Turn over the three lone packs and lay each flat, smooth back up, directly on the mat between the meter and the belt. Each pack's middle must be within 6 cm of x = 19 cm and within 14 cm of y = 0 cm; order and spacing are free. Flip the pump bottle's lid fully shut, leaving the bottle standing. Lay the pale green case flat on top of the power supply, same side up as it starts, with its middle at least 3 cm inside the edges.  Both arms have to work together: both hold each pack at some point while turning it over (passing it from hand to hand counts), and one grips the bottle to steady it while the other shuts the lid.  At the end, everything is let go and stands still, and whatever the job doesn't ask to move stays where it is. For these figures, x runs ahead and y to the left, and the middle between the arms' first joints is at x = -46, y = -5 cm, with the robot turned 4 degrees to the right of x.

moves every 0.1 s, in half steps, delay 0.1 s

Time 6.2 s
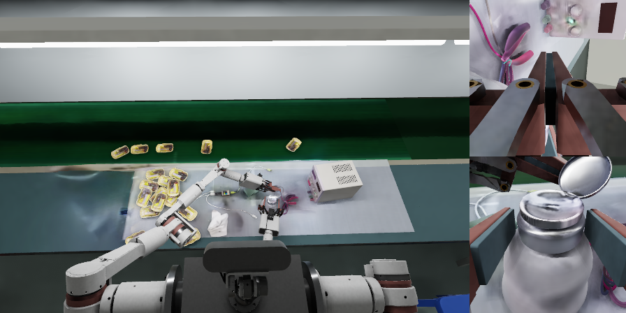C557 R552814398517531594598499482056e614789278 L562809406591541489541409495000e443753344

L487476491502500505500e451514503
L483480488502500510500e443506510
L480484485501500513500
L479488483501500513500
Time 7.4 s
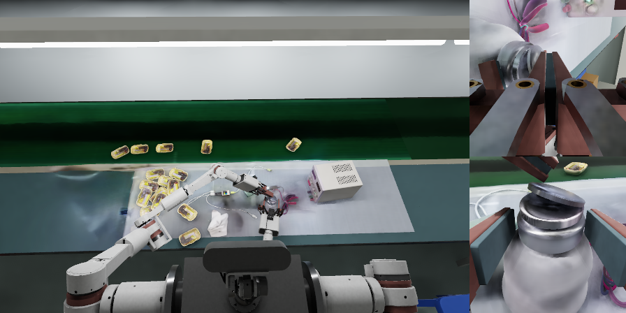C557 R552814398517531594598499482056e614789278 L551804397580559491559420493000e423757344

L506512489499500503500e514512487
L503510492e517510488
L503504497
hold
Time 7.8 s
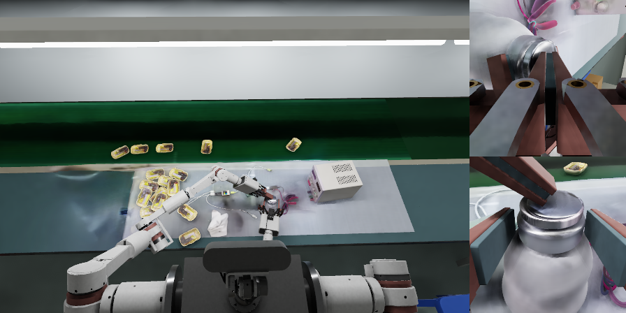C557 R552814398517531594598500482056e614789278 L551807396579561491561421493000e424759342

hold
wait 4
R500500500500500500516 L496492500
R500500500500500500516 L489484501
R500498500500500500513 L464470503501504506500
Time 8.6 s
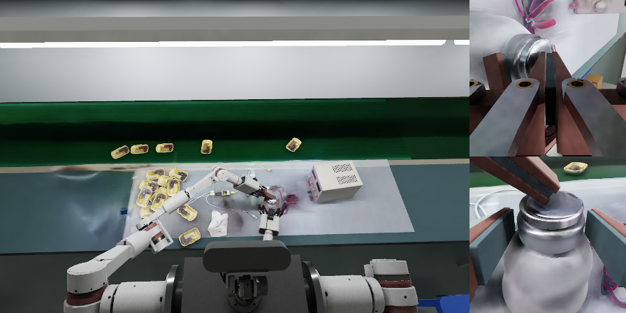C557 R552814398517531594598500482062e614789278 L551806395579561491561421493000e423759343

L442462507501508508500
R500482496 L416460514503514512540e463476521
R499466492 L395466515504518518540e461470525
R493452494493506503500 L390472504505518520540
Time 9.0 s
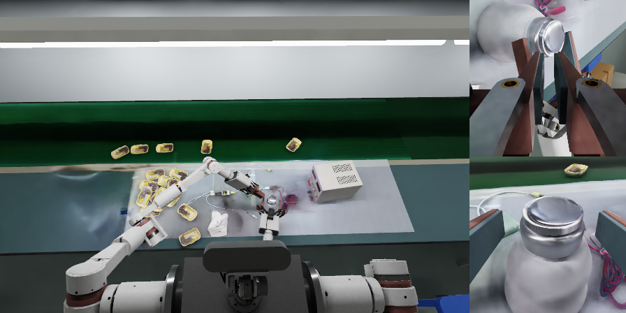C557 R552811398517531594598499482070e613789278 L536799395572568484566426487018e416755346

R489442496486510508500 L387484494505520520540
R480452514473518519487 L386498482505522520531
R472464530461528525487 L386508471504520523519
R466470542455534531491 L386510466504520523506e453498493
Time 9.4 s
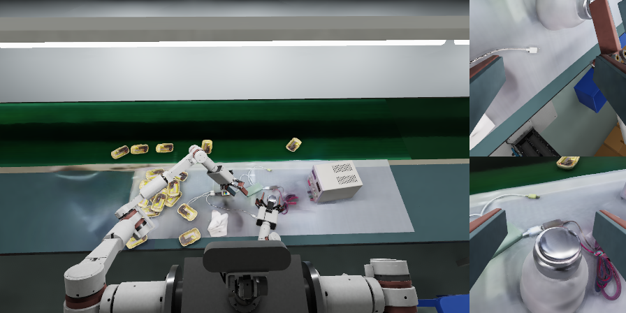C557 R550802398524547585596503471062e599788283 L512797393558578477574438474070e405748350

R460472547453534532500 L387512464503522521500e457504487
R460490547452534531500e382436633 L389512463505520520500
R461504549454534530500e422428643 L386512462505520522500
R459530550459530525500 L386512462504522523500
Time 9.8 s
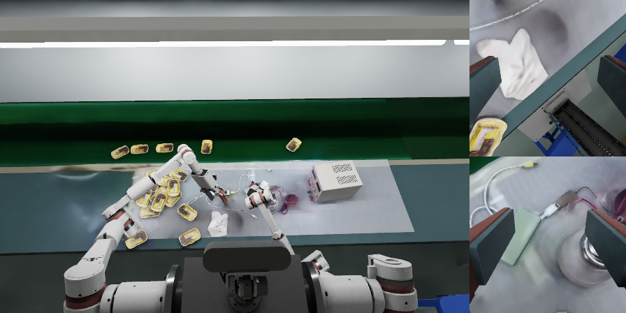C557 R542800405528577557585509448056e571780303 L490798386542586472577449462072e395747349

R460548547463528526500 L386514462503522521500e460506481
R462556537464524523500e488436598 L388514461503522521500e462514474
R466556531466522518500e505438599 L391512459503520521500
R484536527478514510500 L388512461504520523500
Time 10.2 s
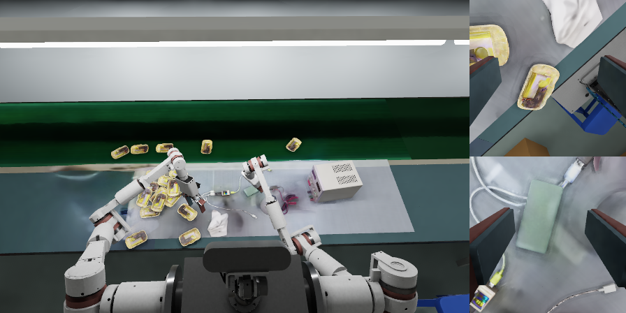C557 R533812415520596522568503427056e562765327 L462802376520593469576466445072e384747345

R490516518490508507500 L386514462503522521500
R495506504495504504500 L385514460503522521500e458516462
Re522498519 L385512460504520523500e464524455
Re527500521 L391514459503520521500
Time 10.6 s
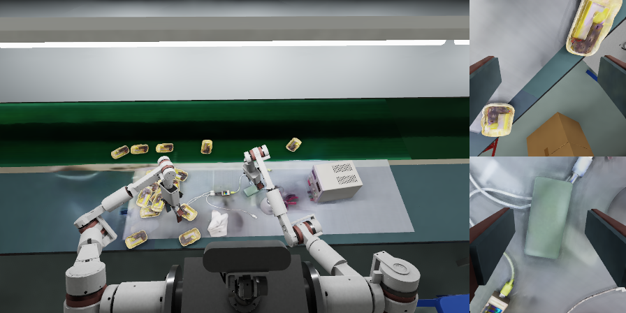C557 R531816417516598513563500423056e563759335 L437804367498595470571480432072e372746339

R504500505 L391514458503522521500
L393520463503520521500
L398528465503520521500e465522448
Re520498515 L417536472502518519500e484538446
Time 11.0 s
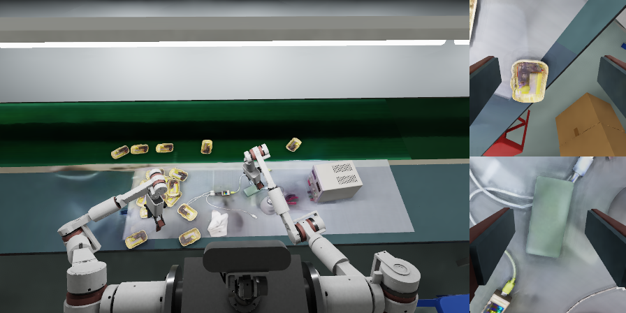C557 R532816418516598513563500422056e566759337 L413808360478594475561493421072e362746331

Re524498518 L435546473500516515500
R505500502 L457532482501512511500
R502500499 L472520491501506508500e504526474
L489510494e511526480
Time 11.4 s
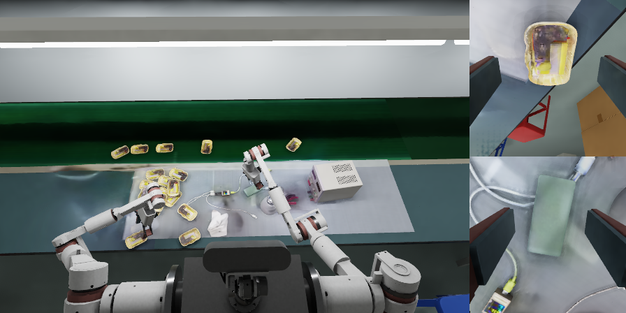C557 R532815418516598514564500423056e568759339 L400815356465591479552500415072e358750323

L500504496
hold
hold
hold
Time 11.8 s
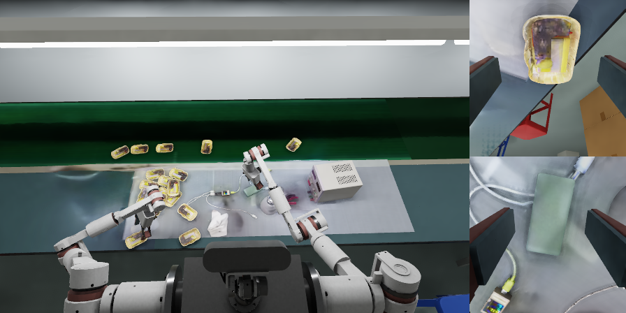C557 R531816418516598514564500423056e568759339 L399817355464591479552500414072e359753320

hold
hold
R497512499500508500500
R494524496500516500500
R490542493499520498500
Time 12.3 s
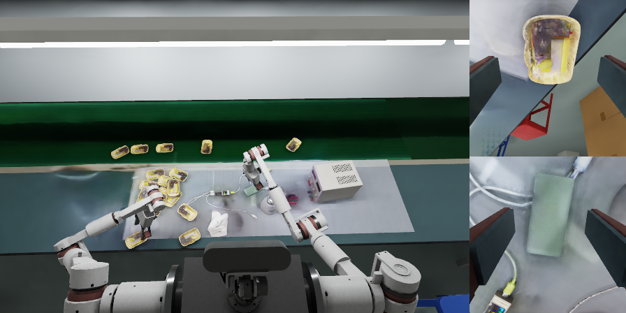C557 R532817418517598513560500420056e568759339 L399817355464591479552500414072e359753320

R490558492499522498500 Le517524488
R495552494498512501500e509500505 Le519528485
R498542496e517504508
R504526500
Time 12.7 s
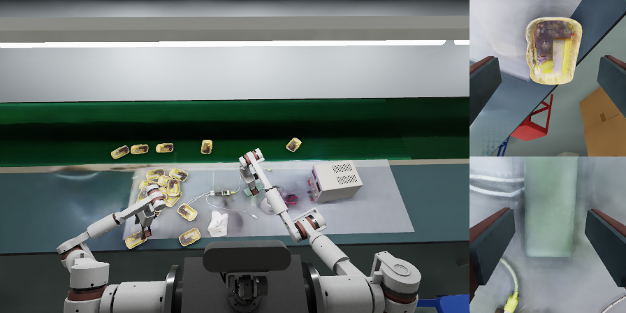C557 R529828416518598510550500414056e567758339 L399816355465591479552501414072e360755319

R502518499
R500510500
Le515520489
R500502500500500500474 Le514518492
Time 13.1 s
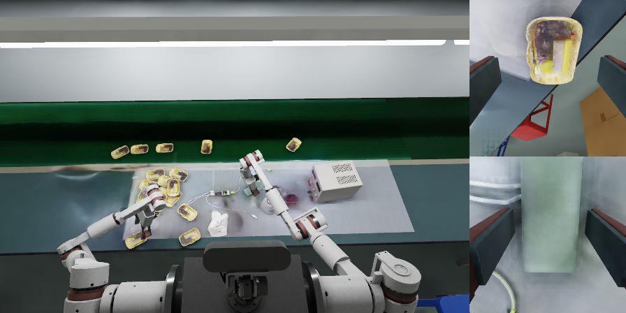C557 R530831417518598510550500413056e568758339 L399816356464591479552501414072e361756319

R500502500500500500474e510500507
R499500498500500500483e510500507
R503500501502500499487
R500500500500500500487
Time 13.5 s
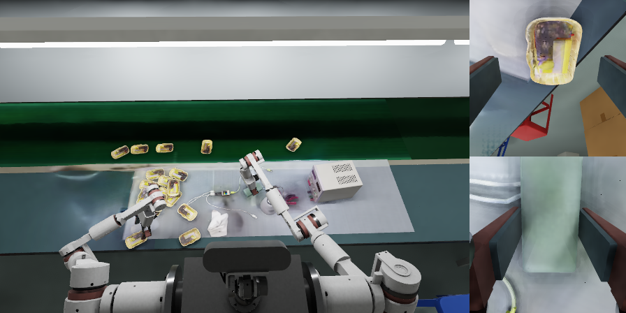C557 R530831417518598511550500414044e568758340 L399816355465591479552501414072e362758318

R499500498500500500487
R500488500
R500476500
R498450501
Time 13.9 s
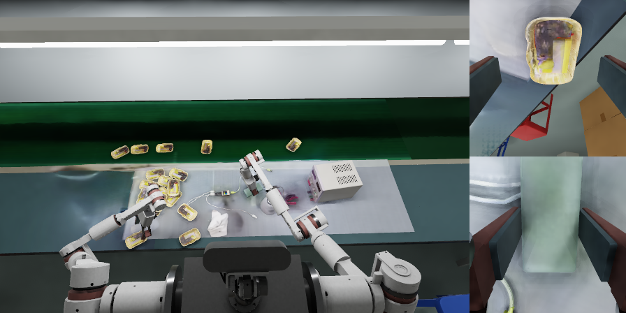C557 R530830416519598510550500413044e569758340 L399816355465591479552501414072e362758318

R498424501
R511414504500502500490
R523412503e524484529
R551418505501504502490e544494528 Le509510496
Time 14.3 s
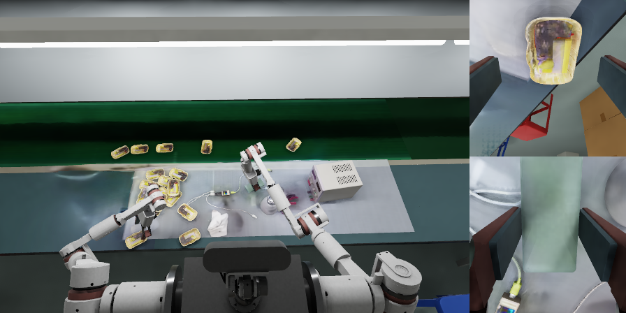C557 R531814416519598509549499413044e570756343 L399816355465591479552501414072e362758317

R578426506502508499490 Le511512495
R590434505502510499490
R596436507500510500490
R600442507500510500490
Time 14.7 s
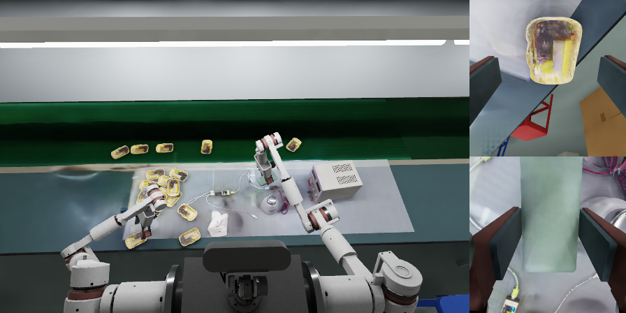C557 R548798417519598508544499410044e580756347 L399816355465591479552501414072e363759317

R606448507502512499490
R609458508502512499490
R613466508500514500490
R614472505500516500490
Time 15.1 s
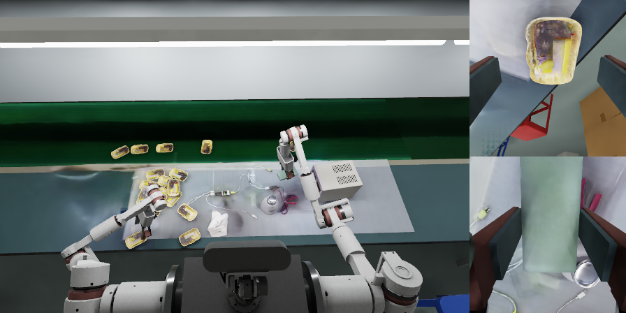C557 R571788418520598507536499407044e594755351 L399816355465591479552501414072e363759317

R617476506502516499490e557502500
R619488505502514499490e557506496
R616496504500514500490
R616502504500514500490
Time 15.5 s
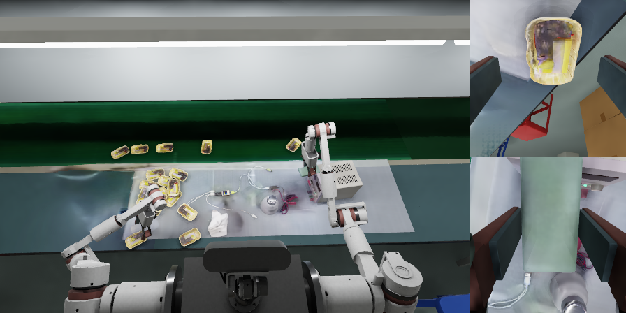C557 R595783419520598505525500403044e607756351 L399816355465591479552501414072e363759317

R618506503500514500490
R609506503499512498490
R602504502499512498490
R571504501500508500490
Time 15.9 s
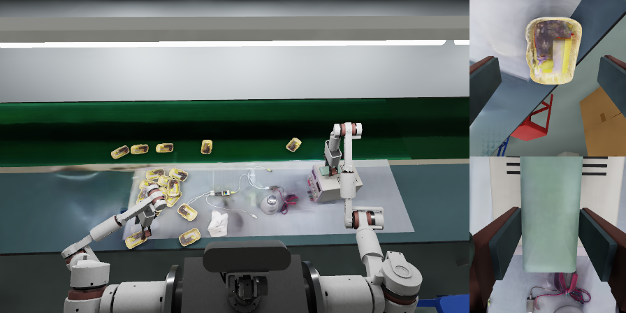C557 R620784420521598503516500401044e620755350 L399816355465591479552501414072e363760317

R542502501 Le507508497
R520500500e499502498 Le507508497
R504500498e491504500
hold
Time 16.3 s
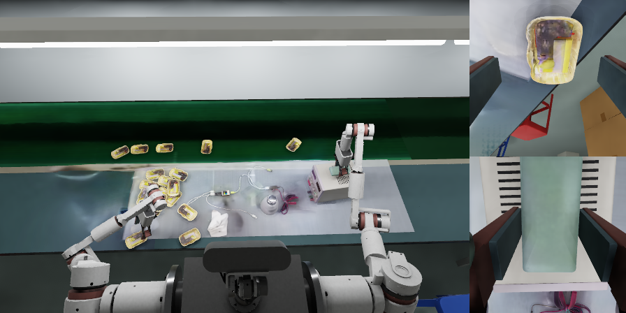C557 R629784421521598503513500401044e624755349 L399816355464591479552501414072e364760316

hold
hold
hold
hold
hold
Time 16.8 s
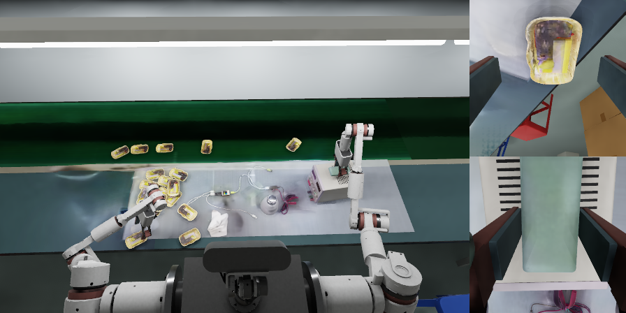C557 R628784420521598502513500401044e624755349 L399816355465591479552501414072e364760316

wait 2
R500510500 L499510498
R502520499 L496518495
R502532499 L488536488
R500540500 L483552486
R499534498 L485548487
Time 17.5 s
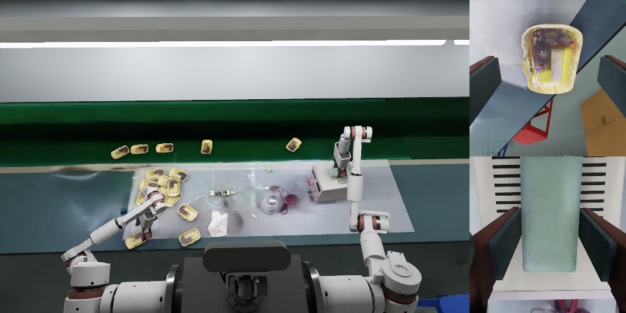C557 R629789421521598503513500401044e624757347 L399822354466592480552501414073e363761314

R499524498 L489540490497500499500
R499512498 L496528495
R500504500 L497518499
R500504500 L499510498
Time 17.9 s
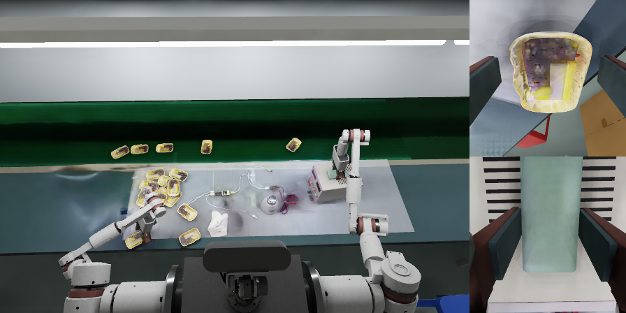C557 R629793421521598503513500401044e624759345 L397829353466592479552500414073e362762310

L499504498e508510494
R499504498500502500520 L500500500500500500468e508508494
R500502500500502500520 L502500499500500500468
R500502500500500500515 L500500500500500500477
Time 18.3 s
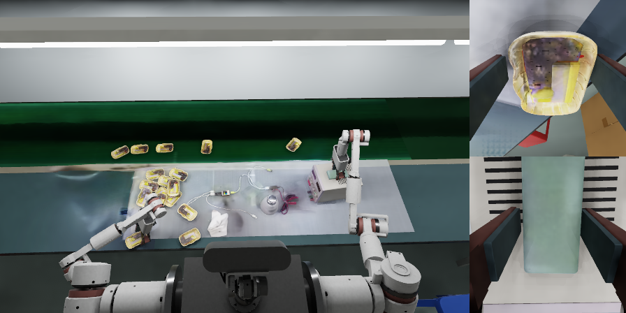C557 R629793421521598503513501401054e624759345 L396830353465591479551500414061e362763309

L500500500500500500484
L500500500500500500484
L500500500500500500483
hold
R497488499 L500488500
R495478498 L500478500
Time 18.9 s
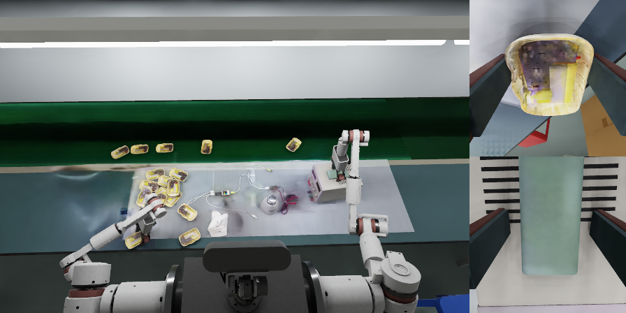C557 R628794420521598503513500401063e623759345 L396830353465591479551500414058e362763309

R478462499503498503500 L503454503499498498490
R459448497506494508500 L507432506498496496490
R425456495515488518516 L529428520493488484490
R396468493523482527516 L545432532486480474490
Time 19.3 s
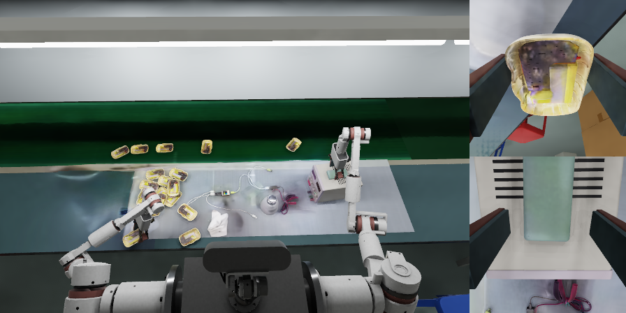C557 R621785420516598507516504401065e621759346 L398820352469592475554495416058e363762312

R378480488526478532511 L565440545481468463490
R370488485527476534500e436550450 L580448554477462455490
R366492482527476534500e430552442 L584450559476460452490
R364492481527476534500 L583450557473460451490
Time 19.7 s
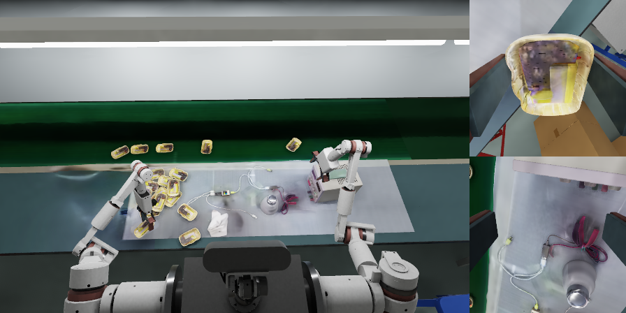C557 R594781418490596527528529409078e610767338 L412807361504590457566465434058e372761323

R364490481528474533500 L581452558474460453490
R366492480527474534500 L583452557475460454490
R367500479527476536500 L584462554476464456490
R367508479527476536500 L582468555479466459490
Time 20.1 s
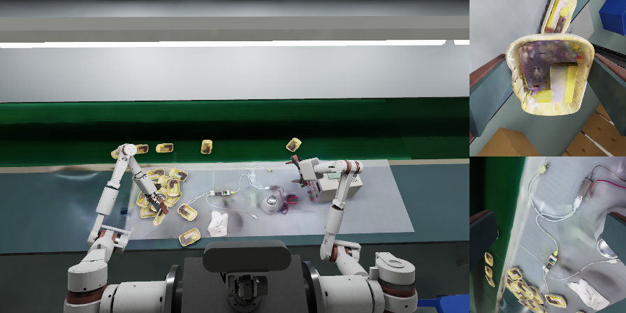C557 R565778415459581542534556425078e598777322 L430797373547571448563431464058e382760331

R367518477526474537500 L583478552479470463490e556504521
R367522479528472538500 L584486550480472465490e557504520
R368526476528474538500 L587486551482472464490
R368526476526474537500 L585486551482474466490
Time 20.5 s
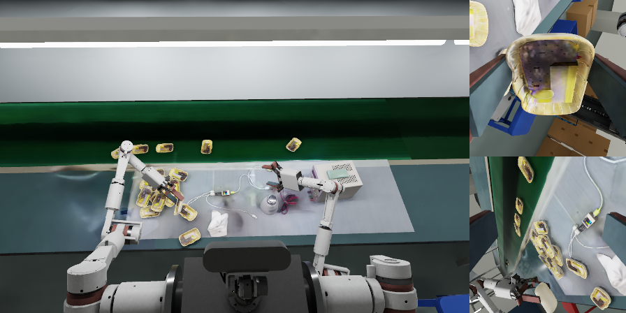C557 R535780412430554547528581448078e587783302 L449793384576545454546412489058e393760336

R369526478524474538500 L585486551481474467490
R372524479525476535500 L584486550481474467490
R390516480519480527500e488500483 L584488550481474467490
R408514482511486519500e500502496 L584488550481474467490
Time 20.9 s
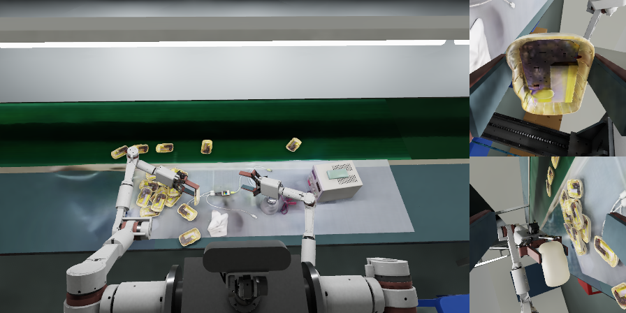C557 R507784407411524539512595470078e578784290 L467790396593518467523403510058e403760338

R443512486506492508500 L578486546484476470490
R472502491 L570488543485478472490
R489498496 L548492529489484481490
Re529508500 L529496515492492488490
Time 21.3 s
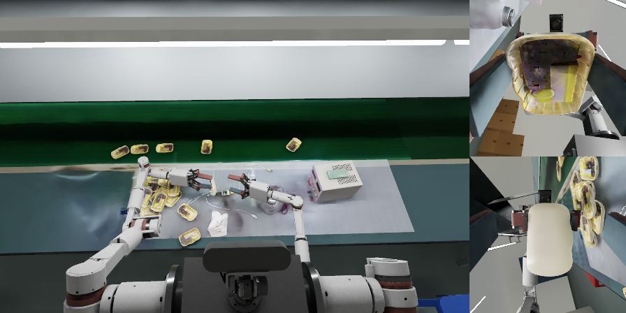C557 R497786405408517536508596474078e578784290 L483788405598494483498403524058e411760339

Re529508502 L514498507498496495490
R498504496 Le509504496
hold
hold
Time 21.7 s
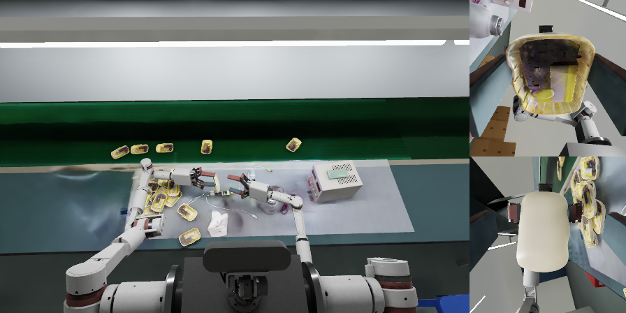C557 R497786405408517536507596474078e581785290 L486787408599490486494403525058e414760340

hold
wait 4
R492500497
R484498494
R468498488499500498500
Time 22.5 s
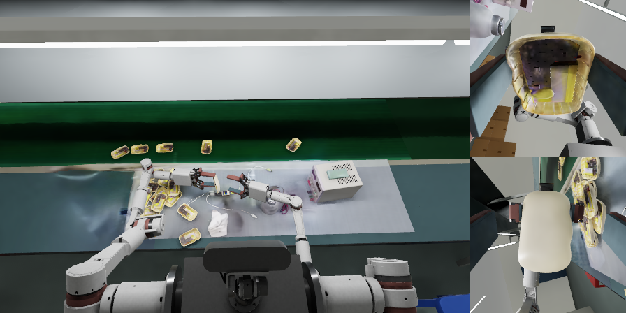C557 R496786405408517536508596475078e580785290 L486787408599490486494403525058e414760339

R451496480497498497500e503502497
R451494480e509504500
R457498482
R474498490
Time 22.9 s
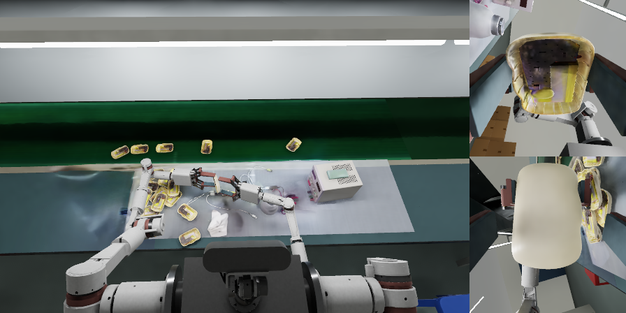C557 R486785401408518535509596473078e579785289 L486787408599490486494403525058e414760339

R484500494
R490500498e524506509
R496500500e534508511
R498504496499498498462
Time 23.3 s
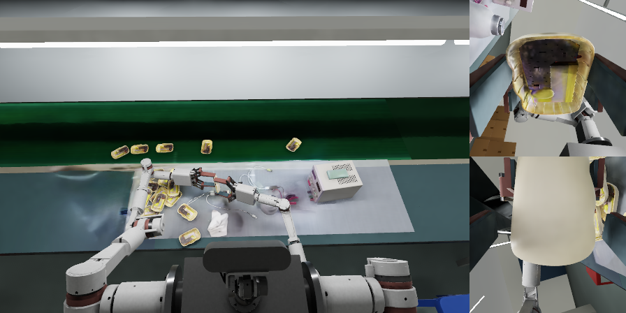C557 R482785400408518535509596473078e580785289 L486787408599490486494403525058e414760339

R502502499499500498462
R500500500500500500472
R500500500500500500482
R500500500500500500482
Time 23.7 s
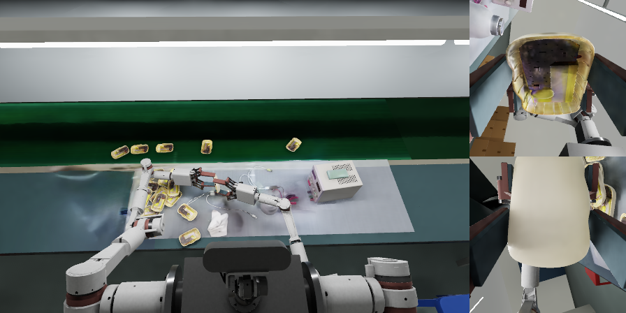C557 R483785400408519535509596473059e582785290 L486787408599490487494403525058e414760339

R500500500500500500482
L500500500500500500516
L500500500500500500516
L500500500500500500513
hold
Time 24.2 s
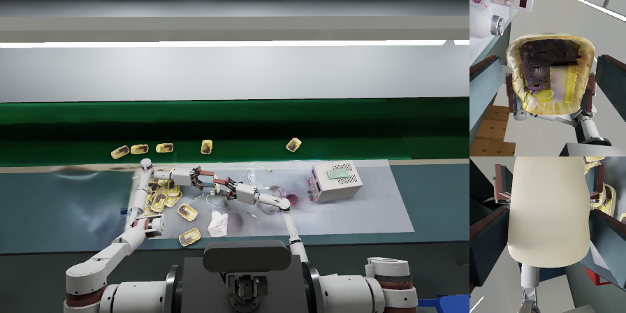C557 R483785400408519535509596473059e582785290 L486787408599490487494403525071e414760339

hold
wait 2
R505500502 L490500498
R511502504 L480500496
R521510512508496488490 L464506488497498508500
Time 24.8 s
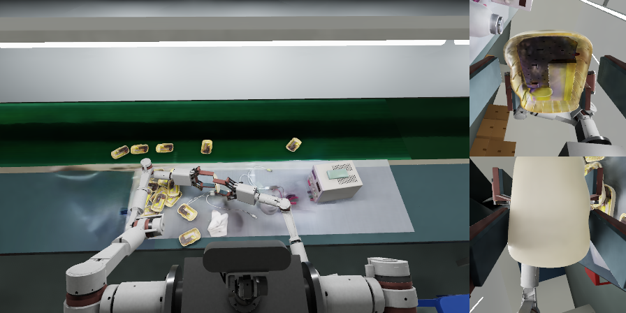C557 R483785400408519535509596473059e583785291 L485786407598490486494403525072e414761338

R527518521513494476490e544502544 L448510482494494516500
R529530531520492462490e551498563 L444520479493488534500
R530542537528488450490 L447530476491484548500
R527542540532486446490 L452536471490484555500
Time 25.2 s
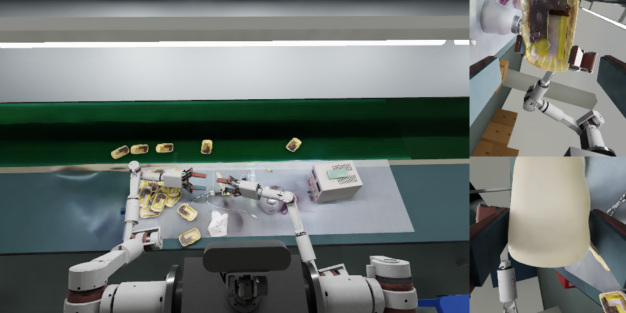C557 R488791405412535533532594485059e590785300 L475789404599508493510405531072e411770327

R525542541532484444490 L453532475490482560500
R525542541532484444490 L453532475489482562500
R526542543532486444490 L453534475488482560500
R524542542532486444490 L456532476488482560500
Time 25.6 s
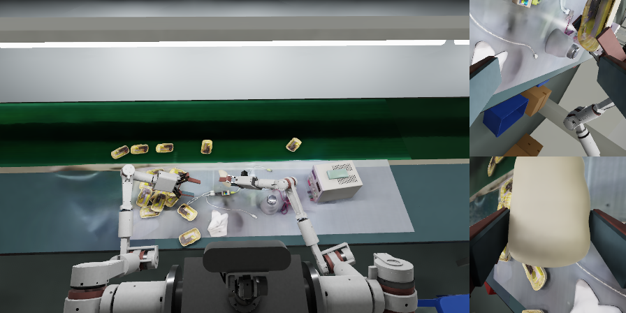C557 R494800414429561535568572511059e596781316 L464796400586551503545422544072e407777315

R524540542532484444490 L454528477489482562500
R524544542532484444490 L454528477488484560500
R521544541532486446490e480480533 L454528477488484560500
R513544538527488453490e473484523 L458530480488482560500
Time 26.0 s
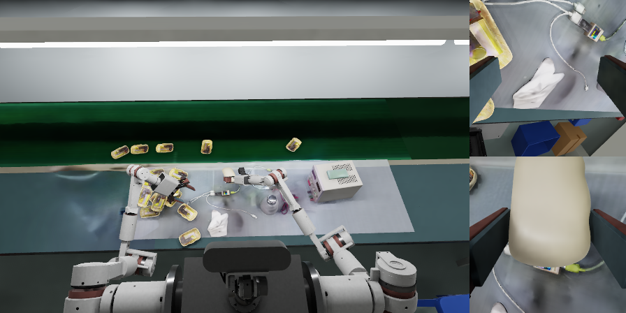C557 R501809422452576544588537531059e596776326 L454803395557582506565450557072e405778313

R502546534523488459490 L460534479490484560500e522492525
R497538523516492473490 L471540485490488551500e527494521
R495526513508496483490 L488544488490490542500
R498512505503498492490 L495534494494492529500
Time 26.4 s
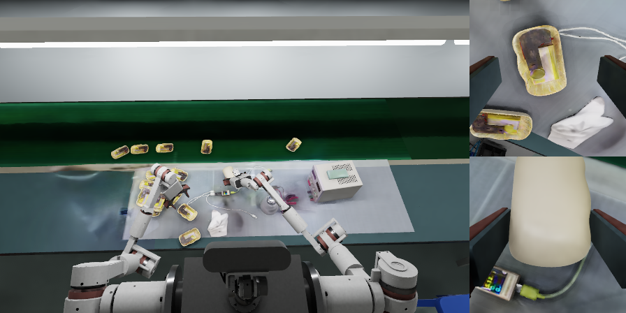C557 R502819430473579555591502542059e591773331 L444813390511599502571491570072e408776318

L499524498496496515500
L500512500
hold
hold
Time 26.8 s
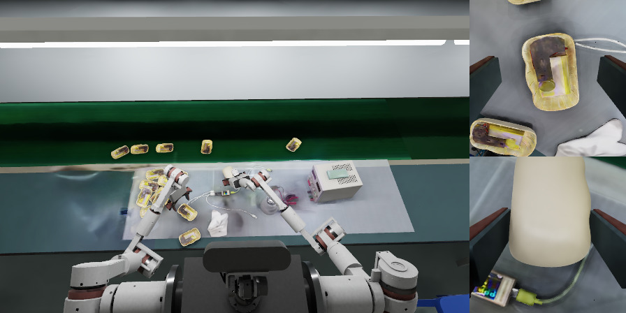C557 R502820430474579555591500542059e590772331 L443817389500600499569501572072e411776320

hold
R498510501 L506510495500492500500
R498522501 L511520491500484500500
R499536498 L514538487500480500500
R501546497 L517554484500478500500
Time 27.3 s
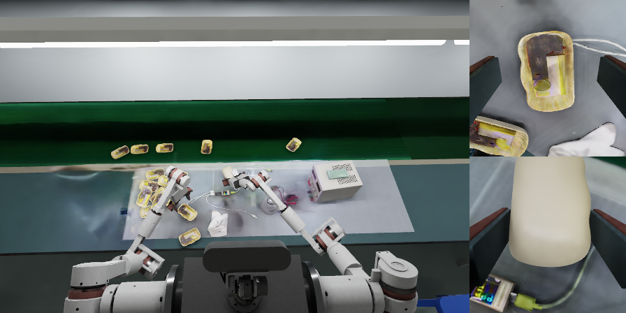C557 R502823431474579556590500543059e590773331 L445819389500600500563500578072e412777318

R501540497 L510550489500488500500
R500528500 L504542494
R500518500 L500528496
R500510500 L499518498
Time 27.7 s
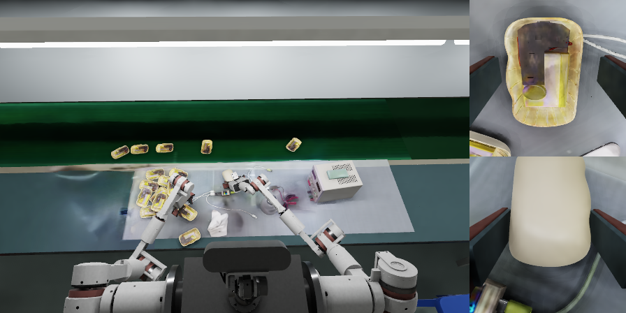C557 R502830431474579556590499543059e590774329 L447829387501600500556500583072e414780313

L498510501
L499504498
R500500500498500501514 L500502500500500500468
R499500498498500501511 L500500500500500500468
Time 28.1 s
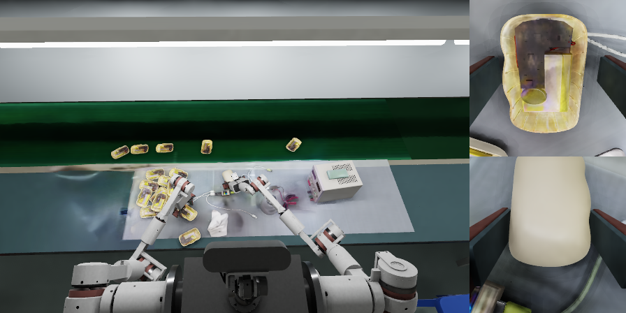C557 R502831431474579556590499543059e590774329 L447831387501600500556500583068e414780312

R502500499500500500508 L500500500500500500477
L500500500500500500482
L500500500500500500482
L500500500500500500482
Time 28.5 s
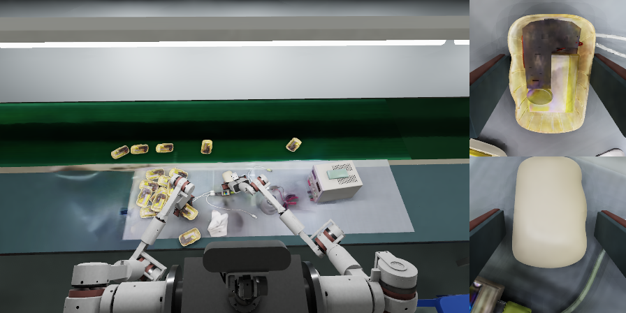C557 R502831431474579556590500543069e590774329 L447831387501600500556500583060e414780312

hold
R501488497 L500488500
R503474497 L500474500
R502452490497502508500 L503448503503500497490
R502434481492504517500 L504424505504502494490
R504434474483508534510 L514420511512506477490
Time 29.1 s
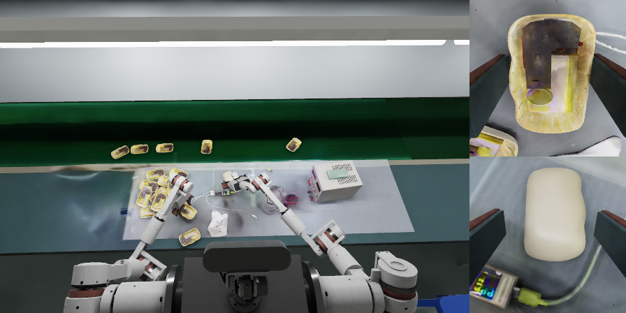C557 R501824428471579554591504542069e591774329 L446824386501600500557500582060e414780313

R504436470474512549510 L527420521522508461490
R507440468468516556508 L530426522528510450490
R504442465468516561500 L536432525531514442490e504522446
R504444465468516561500 L537438523531514442490e516520442
